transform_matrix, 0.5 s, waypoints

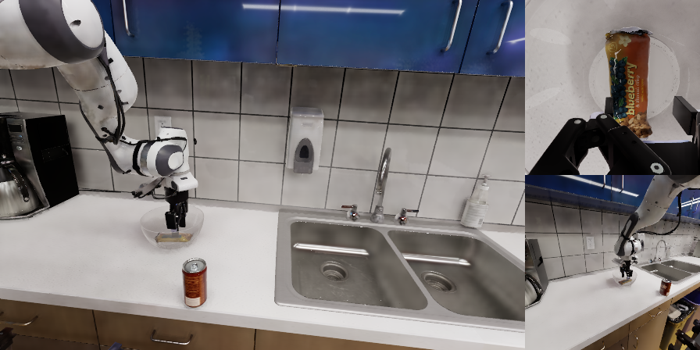R 668 -40 38, 0 -2 -100, 100 5 0, 63. Camera -74 -365 500, 95 7 -31, 9 -99 6
matrix: -0.051 0.999 -0.004 0.668 0.999 0.051 -0.015 -0.040 -0.015 -0.005 -1.000 0.038; gripper: 0.063

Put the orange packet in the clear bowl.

matrix: -0.042 0.999 -0.005 0.662 0.999 0.042 -0.003 -0.038 -0.003 -0.005 -1.000 0.167; gripper: 0.088
